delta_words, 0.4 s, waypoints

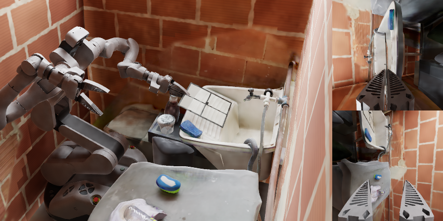R -256 796 1221, 87 35 -34, 32 -94 -15, 119. L 117 1055 1694, 90 29 -34, -28 96 10, 4. Camera 1088, 0 56 83, 100 0 0

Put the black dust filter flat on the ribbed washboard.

L left 11 down 15 away 3 tipaway 0 close 4
